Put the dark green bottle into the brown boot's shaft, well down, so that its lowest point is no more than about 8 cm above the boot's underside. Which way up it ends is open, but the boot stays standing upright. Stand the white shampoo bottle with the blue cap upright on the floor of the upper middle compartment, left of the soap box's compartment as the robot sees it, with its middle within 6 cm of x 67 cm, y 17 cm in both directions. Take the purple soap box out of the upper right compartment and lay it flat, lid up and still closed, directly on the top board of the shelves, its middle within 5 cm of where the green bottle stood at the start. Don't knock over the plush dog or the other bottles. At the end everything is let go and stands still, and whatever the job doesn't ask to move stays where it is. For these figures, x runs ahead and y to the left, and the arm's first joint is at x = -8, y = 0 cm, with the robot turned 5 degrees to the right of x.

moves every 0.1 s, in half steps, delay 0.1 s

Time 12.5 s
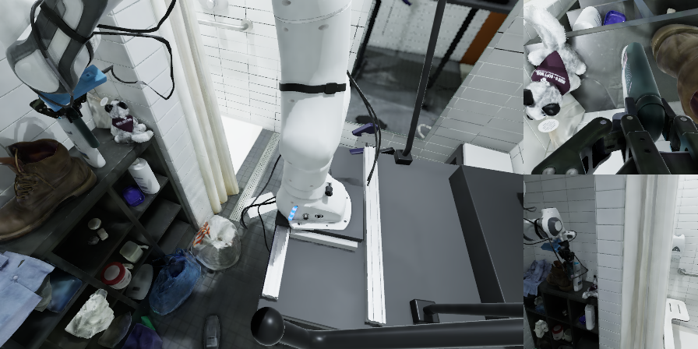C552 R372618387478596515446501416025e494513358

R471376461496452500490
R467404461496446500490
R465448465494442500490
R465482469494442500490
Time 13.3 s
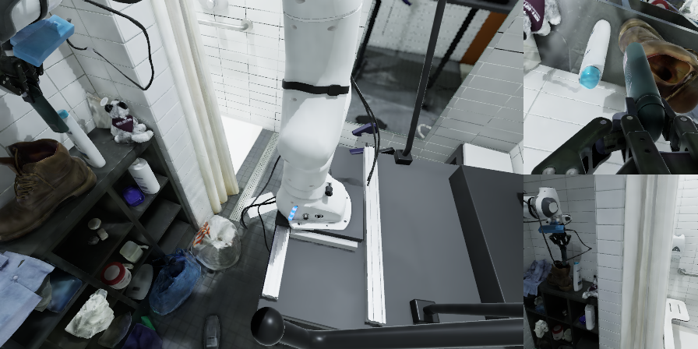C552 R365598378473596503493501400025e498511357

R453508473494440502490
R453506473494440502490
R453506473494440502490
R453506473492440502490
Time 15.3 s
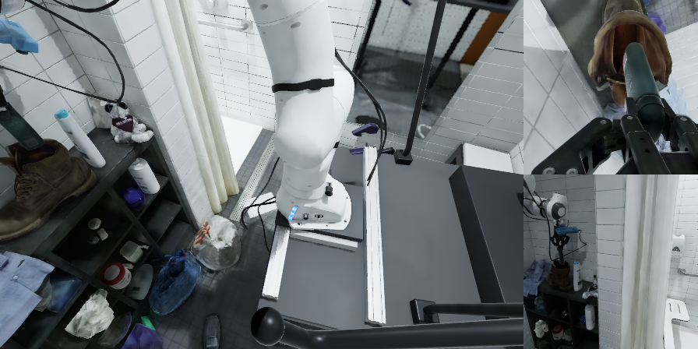C552 R351601367481596481570500429025e482521364

R494500498494498502490
R496500498
hold
hold
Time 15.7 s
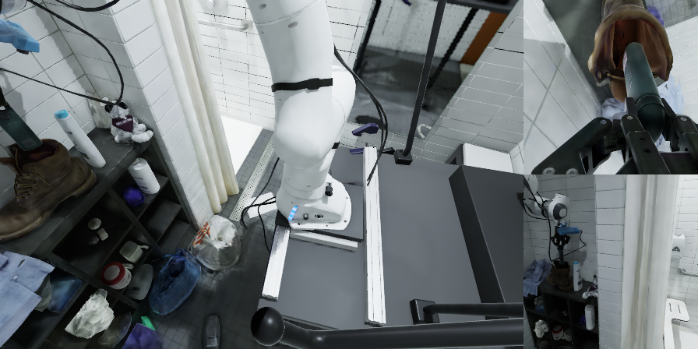C552 R350601367480596479571499430025e481522365

hold
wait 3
R502518502500506500490
R504534502500510500490
R506558502498514500490
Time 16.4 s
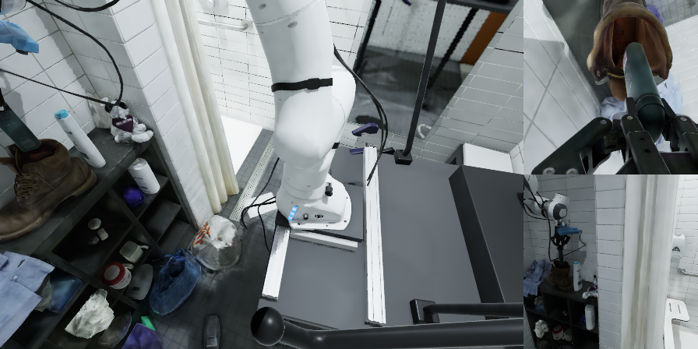C552 R350602367480596478571498430025e481522366

R506578504500518500490
R504592506500516500490
R504596506502512502490
R502596504502508502490
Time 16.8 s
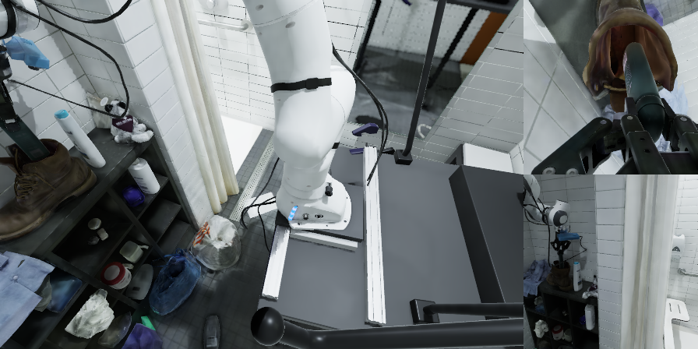C552 R350612366480595478568497427025e480523366

R502596504502508502490
R502590502502506502490
R502580502504504502490
R502566502
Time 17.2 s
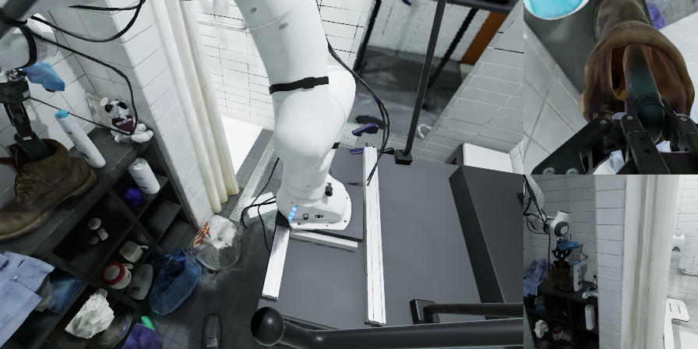C552 R351625367480595477566496425025e477526368

R502554502504502504490
R502544504506502504490
R502538504506500504490
R502530504506500502490
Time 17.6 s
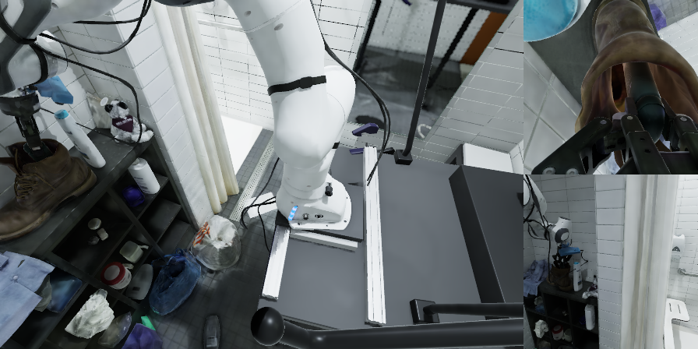C552 R350634366480595477565496424025e474529369

R502528504506500502490
R502526504506500504490
R502526506506500504490
R502528506506500504490
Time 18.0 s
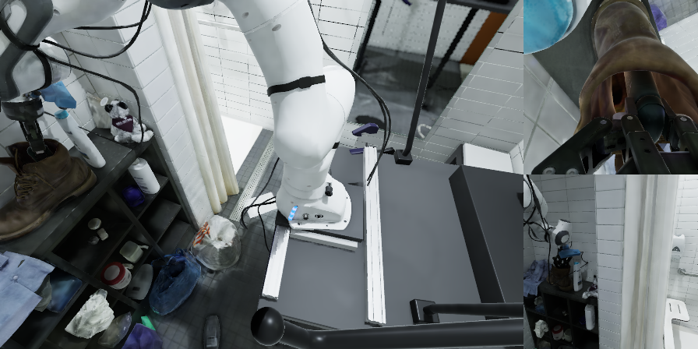C552 R350636366480595477565496424025e473530369

R504524504506500502490
R504518504506500502490
R502512504506500502490
R502508504506500504490
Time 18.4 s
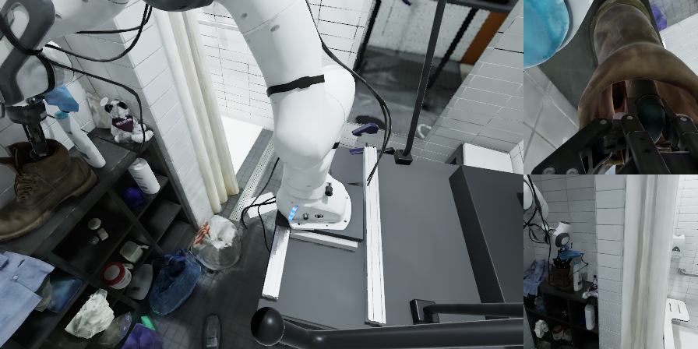C552 R351639366480595477565495424025e472530369

R502506504506500504490
R504506504
R506504502
R506500502
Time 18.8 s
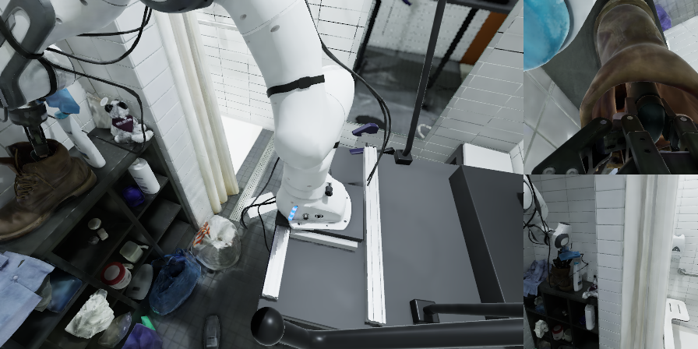C552 R350640367478595479565498424025e472530369

R506496502
R506494502
R506494502
R504494502
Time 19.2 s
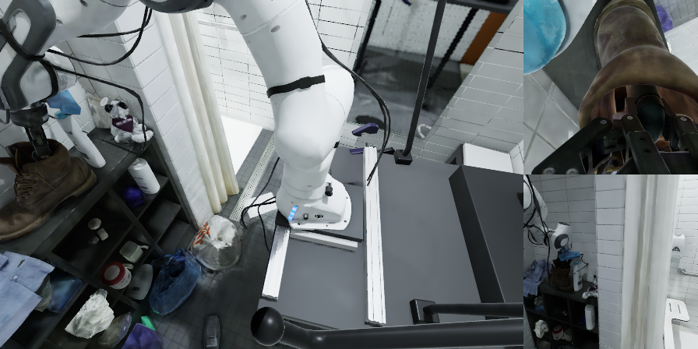C552 R350640367478595479565498424025e472530369

R502498502
hold
hold
hold
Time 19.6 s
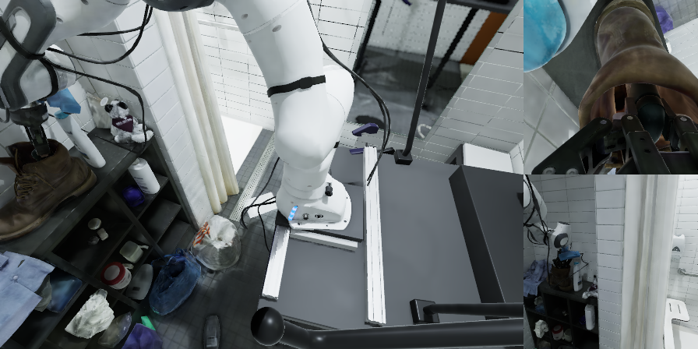C552 R351639367478595479565498424025e473530368

R500502500500500498514
R500500500500500498509
R500500500500500498509
hold
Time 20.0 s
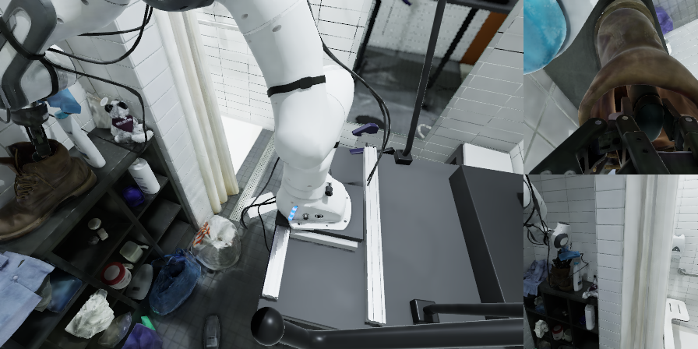C552 R351639367478595480565499424033e473530368

hold
hold
hold
hold
hold
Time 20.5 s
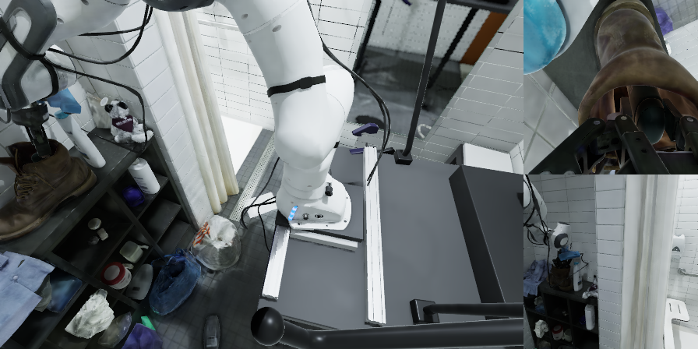C552 R351639367479596480565498424034e473530368

hold
hold
hold
hold
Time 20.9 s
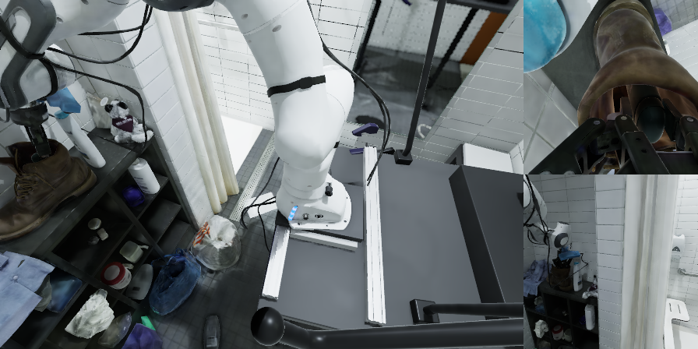C552 R351639367479596480565498424034e473530368

hold
R498504500
R498504500
R498504500
R498504500
R498504500
R498504500
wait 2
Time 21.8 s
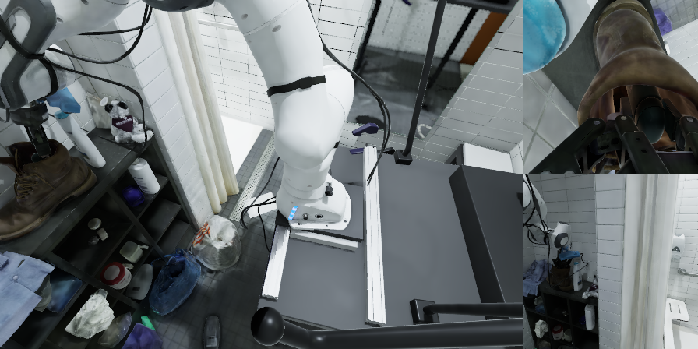C552 R351639367479596480565498424034e473530368

hold
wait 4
R500478500
R500456500
R500412498
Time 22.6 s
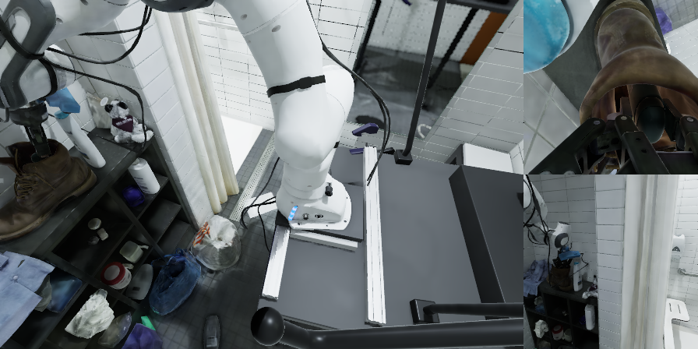C552 R350638367479596480565498424034e473529368

R506374498
R514346498506494498520
R522336497510488498520
R532376501522478495516
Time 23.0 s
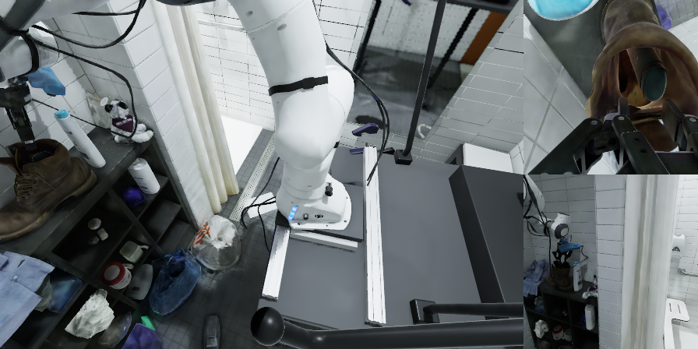C552 R349623368479596480566499425042e476527367

R538424501530472493507
R540470501536466491500
R538496501538462491500
R538504503538458491500
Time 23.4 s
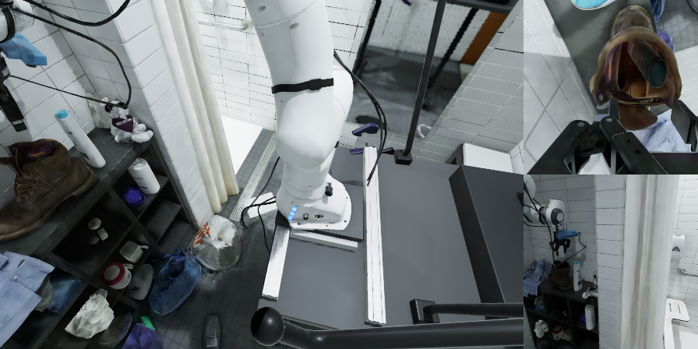C552 R353610369484599495576509436054e480522363

R540500507538456491500
R544496509538456491500
R548494509540456491500
R552492509540456489500
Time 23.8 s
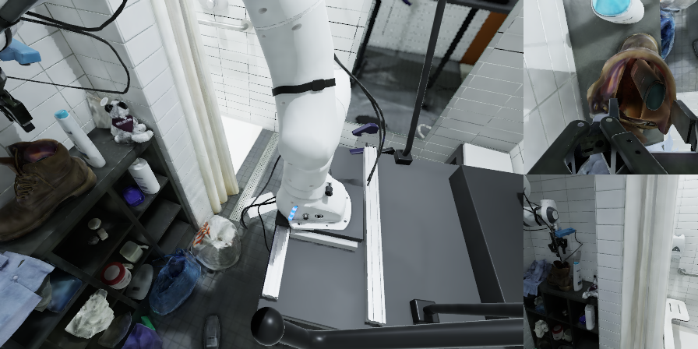C552 R355611370487598512588517455054e481521360

R554492507540456489500
R554492507540456489500
R554492507538456489500
R554492507538456489500
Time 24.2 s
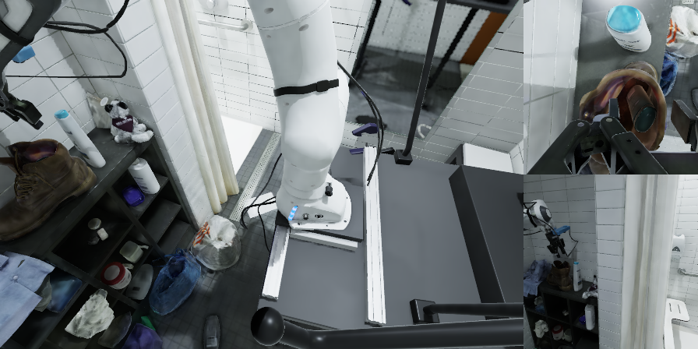C552 R358611372487595530595520478054e483519357

R554492507538456489500
R554494507538456489500
R552494505538456491500
R552496505538456491500
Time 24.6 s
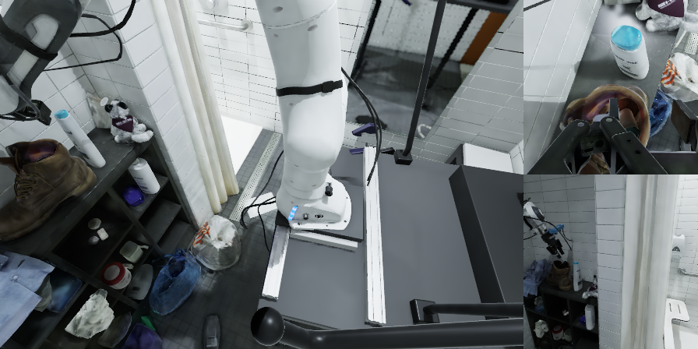C552 R363610373485587547599517500054e486517354

R550496503538454491500
R550496503536454491500
R548496501536454491500
R548500503534452493500
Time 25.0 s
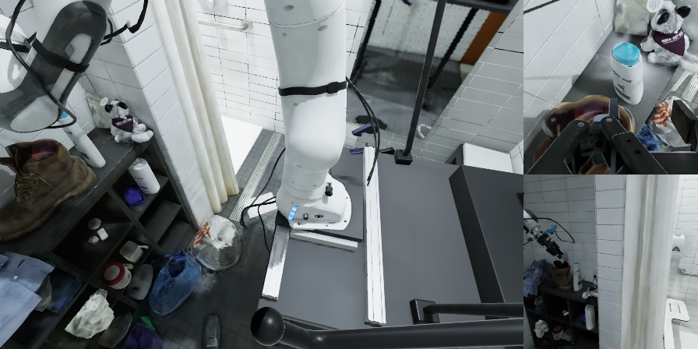C552 R366609375478576561597510523054e491514352

R550506505532452493500
R550516507530450497500
R552522511526448501500
R550532513520448507500
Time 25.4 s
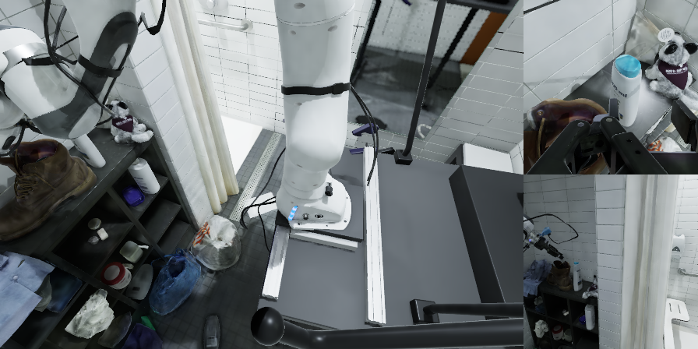C552 R368610377465566567590503543054e495512351

R554540513516448510500
R554544515512448512500
R554546515510448512500
R554546515508448512500
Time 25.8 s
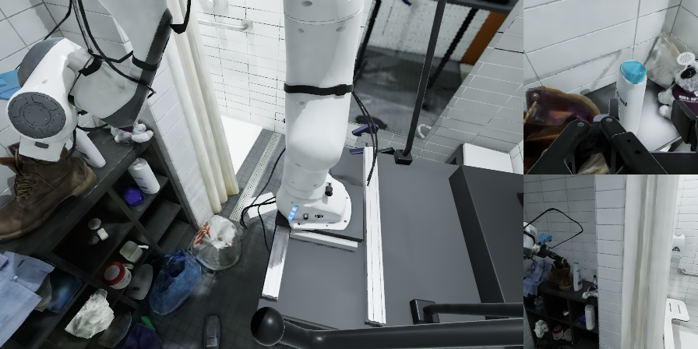C552 R371616381441553561572501569054e499511352

R552546513508450510500
R544546513506454508500
R536544511506460506500
R528540507502468504500
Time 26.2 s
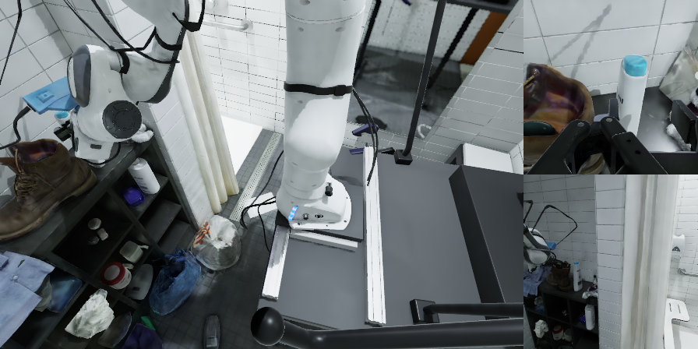C552 R374621384425544549555500584054e499510354

R516536506500480502500
R508530504498490500500
R502524504
R498520502
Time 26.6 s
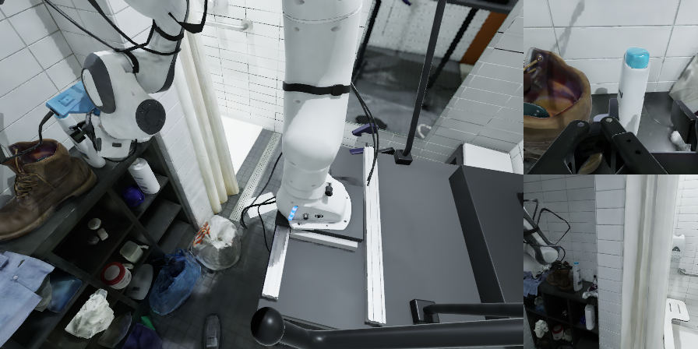C552 R375625386419541541545499589054e498511356

R494518506
R492518508
R494518508
R498516506
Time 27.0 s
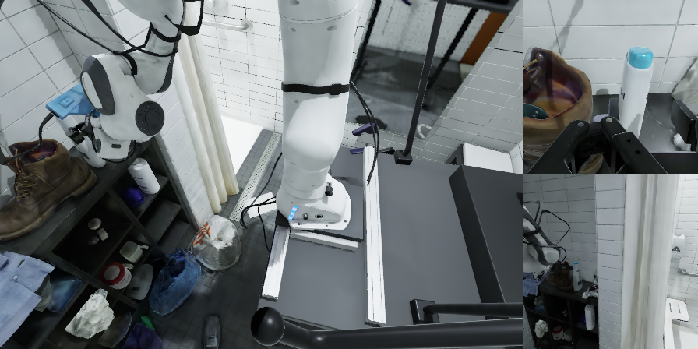C552 R373626387418541541544499590054e496512356

R502514504
R506512502
R508510502
R510510502
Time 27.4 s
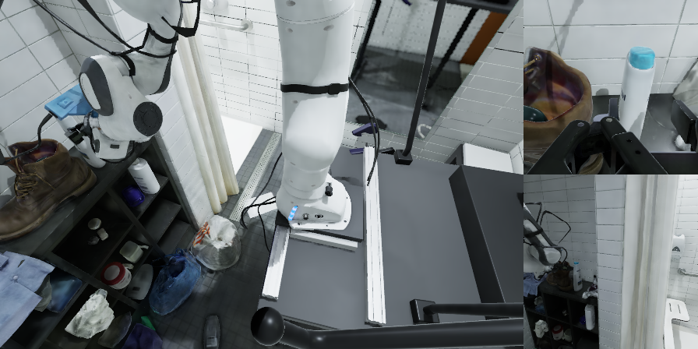C552 R372627387418541541544500590054e494513357

R510508502
R508506500
R508504498
R506502494
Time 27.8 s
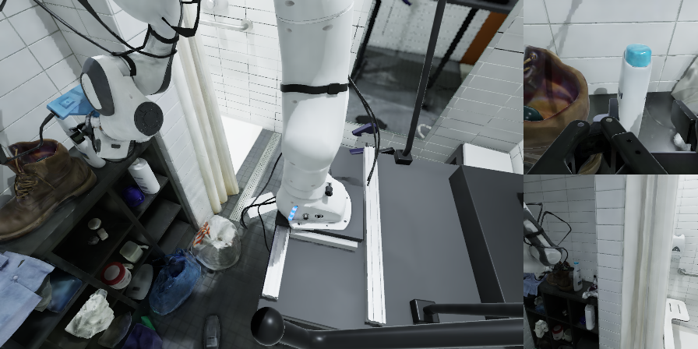C552 R372628388419542541545500589054e494513357

R506502494
R506500494
R506500498
R504498500
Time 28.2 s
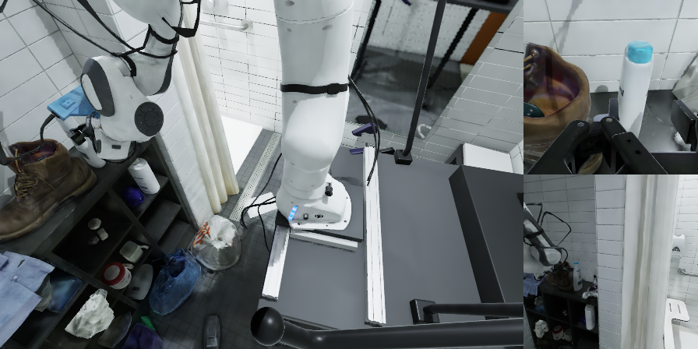C552 R373628387419542540545500589054e494513357

R502496500
R502496500
R502494500
R502494500
R502494500
R502496500
hold
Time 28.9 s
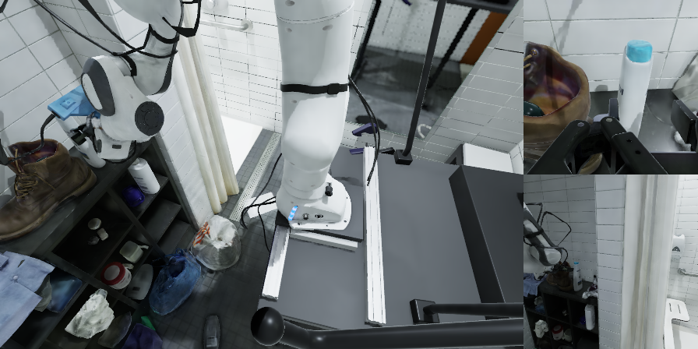C552 R373628387419542540545500590054e494513357

hold
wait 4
R482508508
R464516517
R441528528
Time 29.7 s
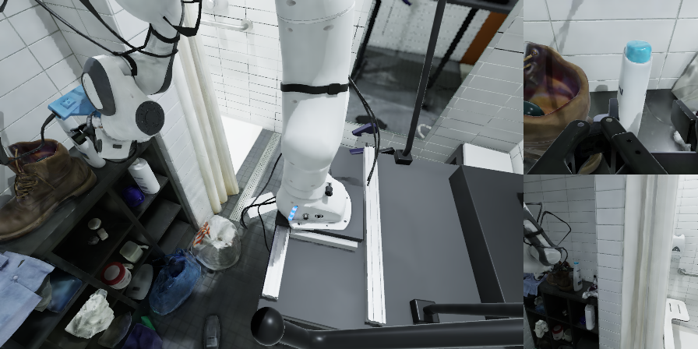C552 R373628388419542540544500590054e494513358

R425540534
R427544530
R429550528
R437548524
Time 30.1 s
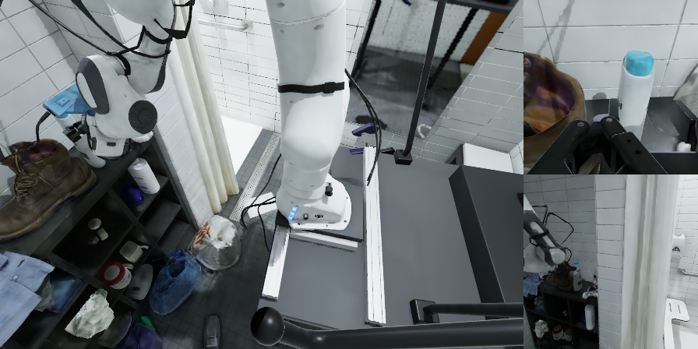C552 R366630392419541541545500589054e489516360

R441542522
R448538519
R454534519
R464528515
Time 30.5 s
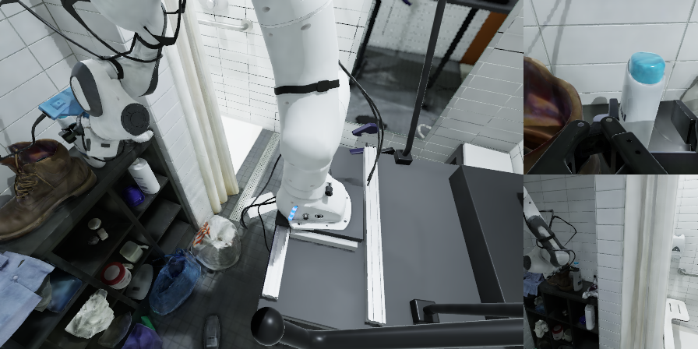C552 R361633394418541541545500589054e484519362

R468526513
R470526511
R468526511
R468528513
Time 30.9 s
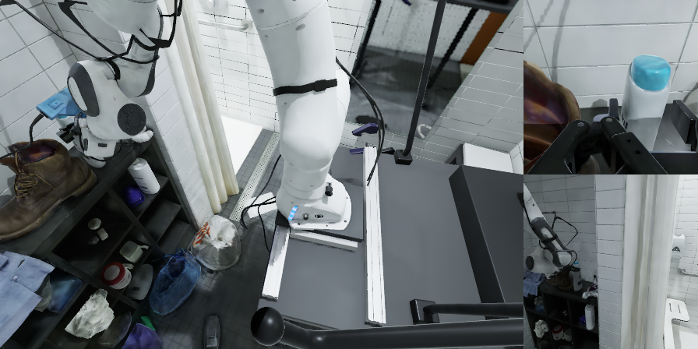C552 R358634395418541540545501589054e481521363

R470528513e471526521
R476526511e475524521
R480524509
R482522504
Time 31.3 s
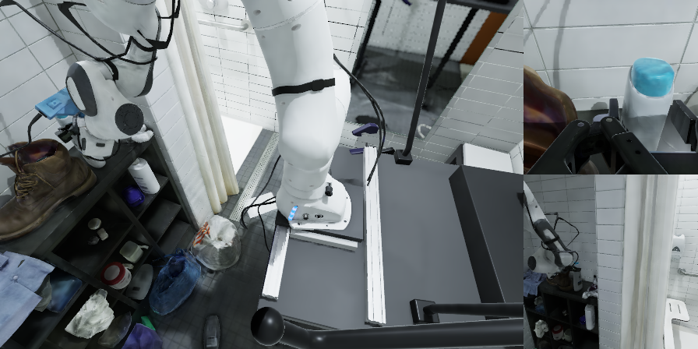C552 R356635396419541541545502589054e480522364

R482520502502496496500
R484520500504496496500
R486518500
R490514500
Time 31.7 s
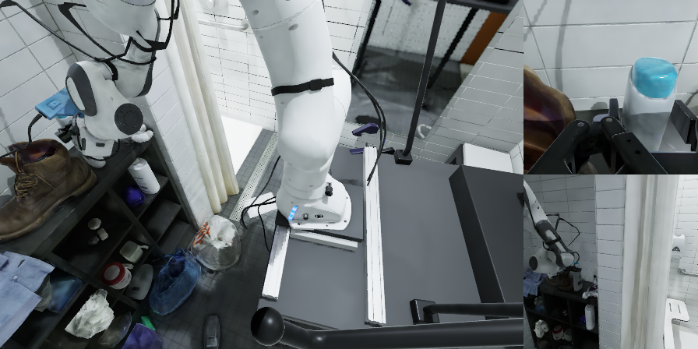C552 R355637396418542540544501590054e479523365

R494508500
hold
hold
R502496500
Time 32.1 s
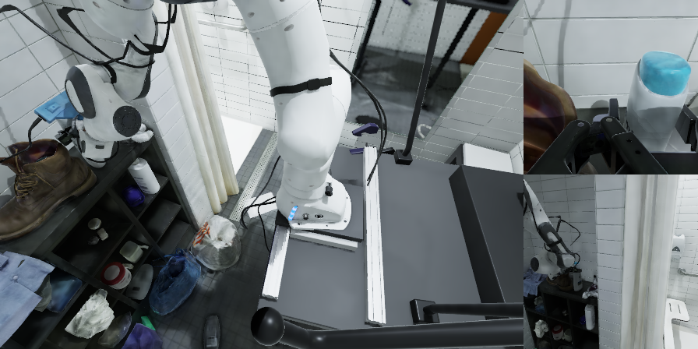C552 R354638396419542540544500590054e478525366

R504496500
R504496500
R504496500
R504496500
R504496500
R504496500
R504496500
R504496500
R504496500
R504498500
R504498500
R504500500
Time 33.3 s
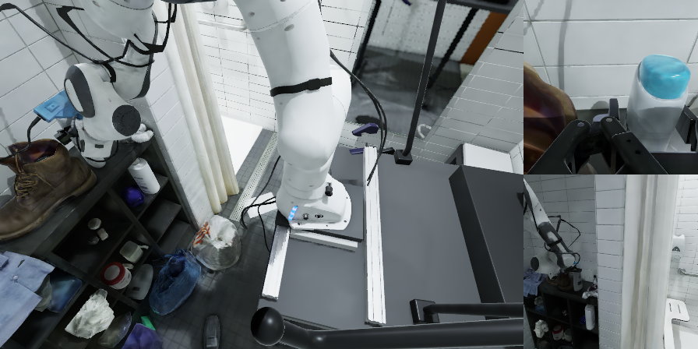C552 R354638396418542540544500590054e478525366

R506502500
R504502500
hold
hold
hold
